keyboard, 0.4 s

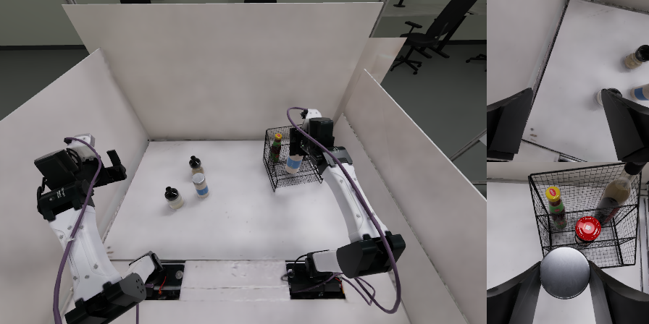R 213 535 520, -7 52 85, 100 0 9, 58. L -466 512 381, -25 46 85, 96 0 28, 92. Camera 850, -1 77 63, 100 1 0

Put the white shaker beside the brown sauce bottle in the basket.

R> d84 r4 w50 e3 x41
